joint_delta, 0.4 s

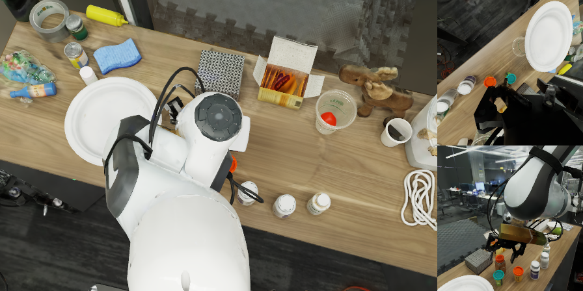R joints 16 16 5 -134 31 164 29, 537 209 179, 18 27 -94, 59 74 33, 75. Camera 259 62 1082, 28 8 -96, 26 -97 0

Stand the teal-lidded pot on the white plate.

R621633355667308361698501
